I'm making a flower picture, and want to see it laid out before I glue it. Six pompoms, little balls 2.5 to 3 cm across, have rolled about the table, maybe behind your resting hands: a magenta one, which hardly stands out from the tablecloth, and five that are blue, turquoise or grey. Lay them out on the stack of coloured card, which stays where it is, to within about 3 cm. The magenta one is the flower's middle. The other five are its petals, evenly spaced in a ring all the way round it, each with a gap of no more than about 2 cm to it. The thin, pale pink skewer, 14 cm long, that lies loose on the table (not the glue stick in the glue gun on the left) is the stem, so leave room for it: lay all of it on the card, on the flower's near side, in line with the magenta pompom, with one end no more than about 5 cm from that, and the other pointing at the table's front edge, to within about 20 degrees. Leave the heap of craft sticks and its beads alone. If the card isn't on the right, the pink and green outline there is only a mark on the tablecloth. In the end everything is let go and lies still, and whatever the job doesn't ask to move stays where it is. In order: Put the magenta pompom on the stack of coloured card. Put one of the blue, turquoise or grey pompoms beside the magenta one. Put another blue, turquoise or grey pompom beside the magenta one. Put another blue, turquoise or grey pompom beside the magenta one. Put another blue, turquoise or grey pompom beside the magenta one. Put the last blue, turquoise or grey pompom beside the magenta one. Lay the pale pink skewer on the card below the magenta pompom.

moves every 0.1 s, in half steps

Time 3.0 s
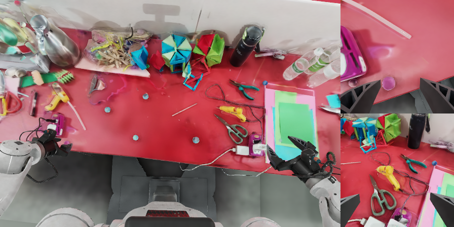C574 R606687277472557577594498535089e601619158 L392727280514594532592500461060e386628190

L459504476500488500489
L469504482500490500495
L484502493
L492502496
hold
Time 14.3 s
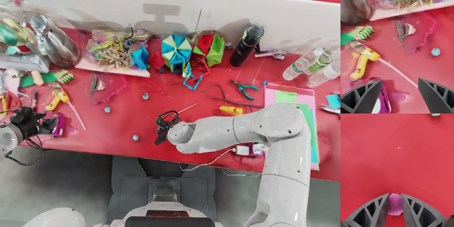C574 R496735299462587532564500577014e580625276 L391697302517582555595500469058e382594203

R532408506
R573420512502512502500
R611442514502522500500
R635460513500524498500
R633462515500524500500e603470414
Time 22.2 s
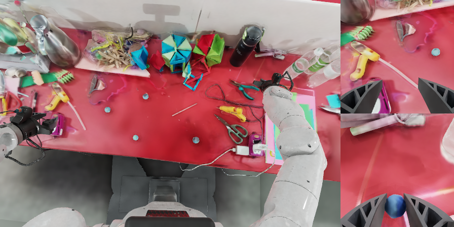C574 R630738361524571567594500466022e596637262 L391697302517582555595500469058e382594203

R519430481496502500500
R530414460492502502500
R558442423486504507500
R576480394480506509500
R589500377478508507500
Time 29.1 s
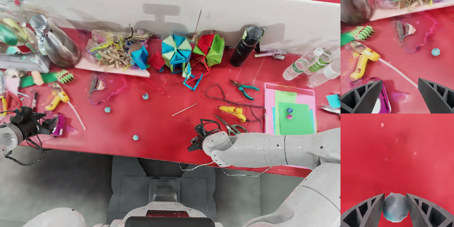C574 R539730287484594529588500548028e608618256 L390697302517582555595500469058e382594203

R559402523502528502500
R588412529502540502500
R610430534502550500500
R616442538502554500500
R626460539500558502500
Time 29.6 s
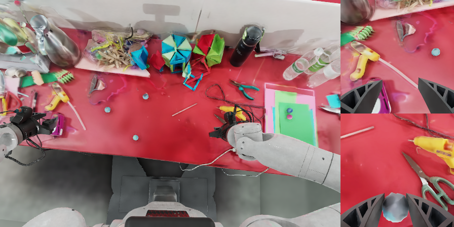C574 R564712294496594533599500511028e621610235 L390697302517582555595500469058e382594203

R631474543502560502500
R635488543502560500500
R633494543502558500500
R635498543502560500500
R636498541502560500500
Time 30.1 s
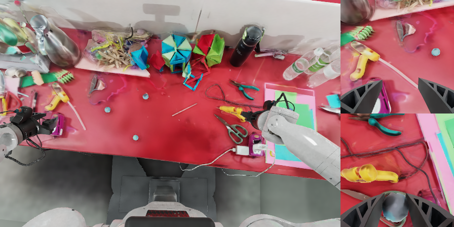C574 R598710304514594531591501458028e624612225 L390697302517582555595500469058e382594203

R636502539500558498500
R634508541500558498500
R630524541500556498500
R628536539500556498500
R622554533500552498500
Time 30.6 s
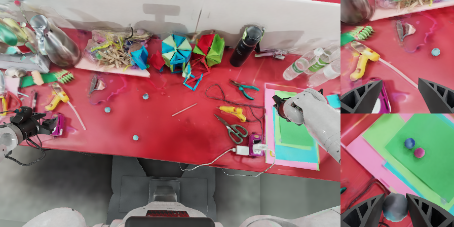C574 R631716314527594520557501418028e621612235 L390697302517582555595500469058e382594203

R616566534500548498500
R587576523500536496500
R561580519500524496500e461570556
R531572508498512498500e470568534
R510562503
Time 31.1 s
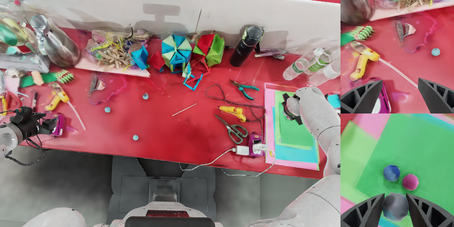C574 R648734318532594512536500407028e612624250 L390697302517582555595500469058e382594203

R500542502
R500528500
R500512502500502500516
R498506500500500502516e503518488
R498502500500500502511e507516486
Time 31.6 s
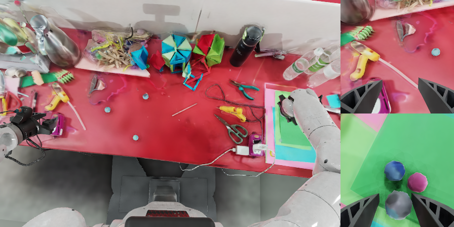C574 R648739319532594512536500407042e610629252 L390697302517582555595500469058e382594203

hold
hold
R504500498
hold
hold
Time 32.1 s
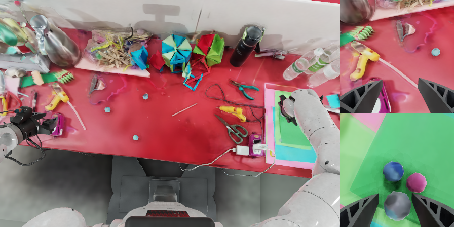C574 R648739319532594512535500406042e611629251 L390697302517582555595500469058e382594203

hold
hold
R500480498
R500460498
R482428507502494500500
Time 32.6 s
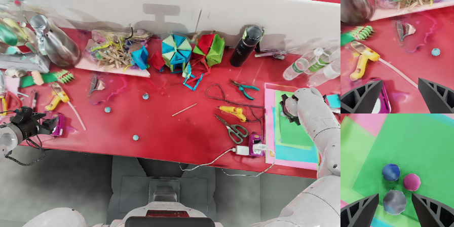C574 R648734318532594512536499407042e613626248 L390697302517582555595500469058e382594203

R464406508502488498500
R425408512504476500500
R393420514504466500500
R373436515504460500500
R367446515504458498500
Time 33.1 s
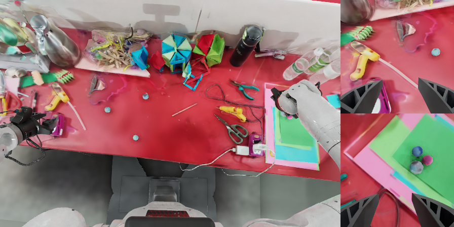C574 R625714321530593522559500419042e619616239 L390697302517582555595500469058e382594203

R361464514502456498500
R357476516504454500500
R355488516504454500505e489508523
R355496514502454498505
R351502514502454500500
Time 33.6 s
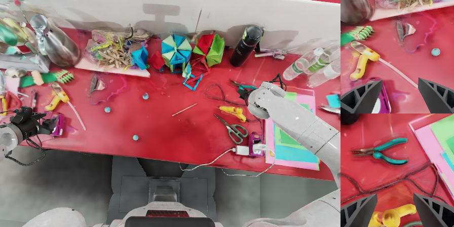C574 R590709325521592535586500449046e617616244 L390697302517582555595500469058e382594203

R351500514504452500500
R352502512504452500500
R352506510504454500500
R354514510504454500500
R354518510502452500500
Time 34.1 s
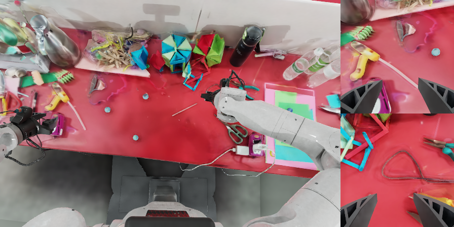C574 R553710329505590544599501488046e607618258 L390697302517582555595500469058e382594203

R358526510502454498505
R360530512504456500505
R358536508502456500500
R362536508504456500500
R360536510504456502500
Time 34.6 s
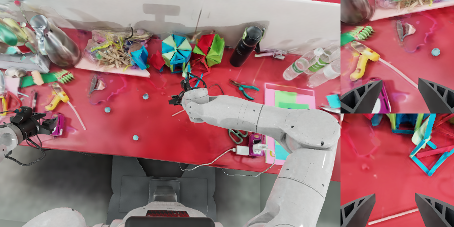C574 R518718332486588545596500528050e589623272 L390697302517582555595500469058e382594203

R362538508502456502500
R370532509502458500500
R378530509504462500500
R398526508504468502500
R416524505502474502500
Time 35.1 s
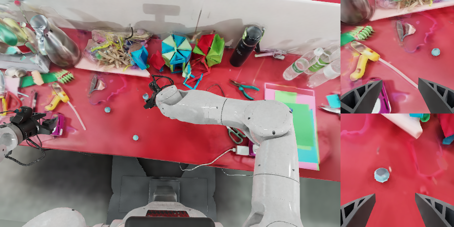C574 R488726334470587540581501559050e569628279 L390697302517582555595500469058e382594203

R446514505500484500500
R462508502500488500500
R482504501502494500500
R494504498
R498502496
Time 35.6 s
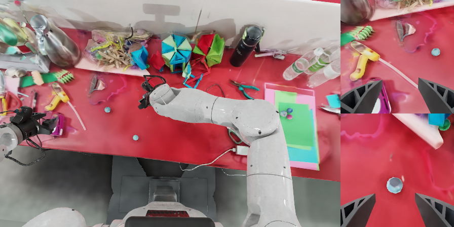C574 R482727335468586539577500564050e562630280 L390697302517582555595500469058e382594203

R496500496
R496500498
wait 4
R492518508
R487536519
R483550523
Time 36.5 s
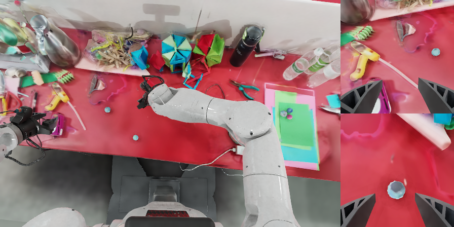C574 R479732337467586538576500565050e558632280 L390697302517582555595500469058e382594203

R481556527
R485544521
R491528515
R496512508500500500494
R500506502500500500494
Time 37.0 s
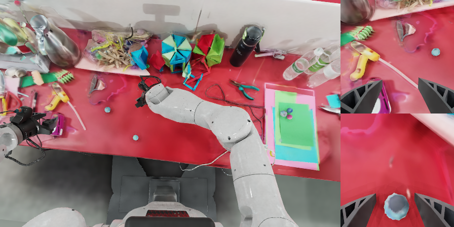C574 R477740341467586538576500565047e549638278 L390697302517582555595500469058e382594203

R502502502500500500488
R500500500500500500488
R500500500500500500488
R500500500500500500488
R500500500500500500488
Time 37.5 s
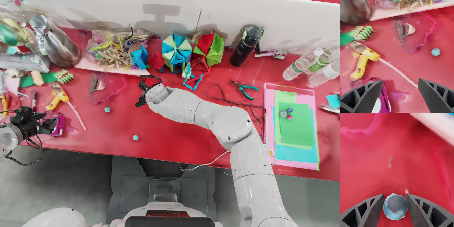C574 R477740341467586538576500565027e549638278 L390697302517582555595500469058e382594203

R500500500500500500488
R500500500500500500488
R500500500500500500494
R500480500500500500494
R500462500500500500494
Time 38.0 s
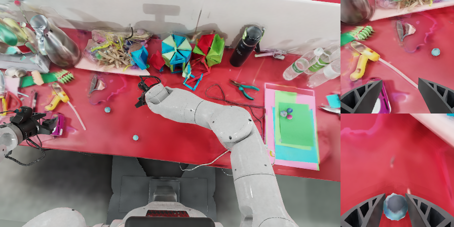C574 R476738340467586538576500565026e552637278 L390697302517582555595500469058e382594203

R518430501500506500504
R536412498500512500500
R578424496500524500500
R613450488500534500500
R633468483498540502500
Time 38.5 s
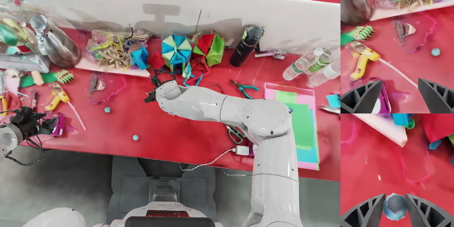C574 R495722339476586544588499548026e571627279 L390697302517582555595500469058e382594203

R633470483498540502500
R635470485500540500500
R633470485500540500500
R633470483500542502500e589490449
R635470485500542502500e585492443
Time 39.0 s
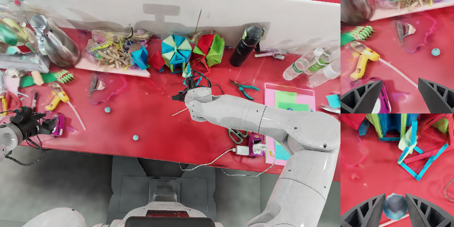C574 R529715335494586550599500513026e594623269 L390697302517582555595500469058e382594203

R635474481498542502500
R635476483500542500500
R635476485500542500500
R637482482500542500500
R639488484500542500500
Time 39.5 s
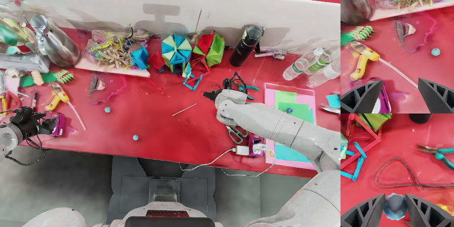C574 R564710330513587548597500475026e610620254 L390697302517582555595500469058e382594203

R637492482500542500500
R639494482502544500500
R641496482500544500500
R643498482500544500500
R641498484502544500500
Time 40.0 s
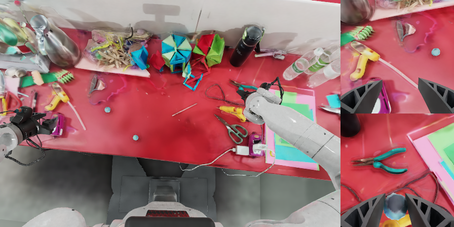C574 R599709326530586540581500441026e618618241 L390697302517582555595500469058e382594203

R641504482500544500500
R641508480500544500500
R639518480500544500500
R637526480500542500500
R635536481500542500500
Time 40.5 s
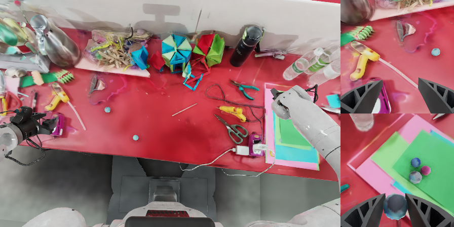C574 R634714321542587526552500415026e620619237 L390697302517582555595500469058e382594203

R633542481500542500500
R629546483500540498500
R627548483500538498500
R595560487500528498500
R570570490500522498500
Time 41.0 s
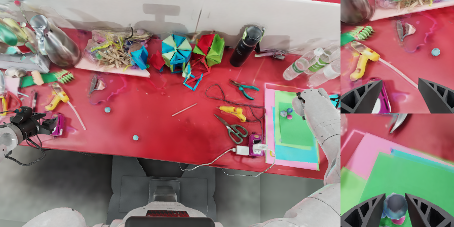C574 R663728317549586512524501403026e615626245 L390697302517582555595500469058e382594203

R532570494498512500500
R514558497
R502540500
R500526500
R500512500500500500515
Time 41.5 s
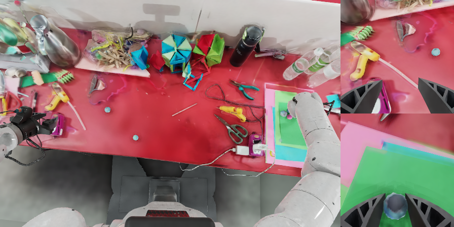C574 R666739316549586510520500402028e607636252 L390697302517582555595500469058e382594203

R498506500500500500515
R500500500502500500511
hold
hold
hold
